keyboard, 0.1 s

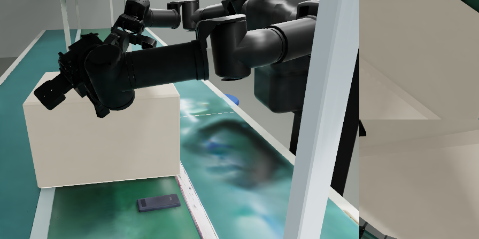R -269 295 1132, -36 56 -75, 13 -76 -63, 108. L -249 317 890, -10 68 72, -67 -58 45, 108. Camera 566, 0 38 92, 100 0 0

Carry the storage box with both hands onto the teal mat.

R> a1 r1 w1 L> r1 s1
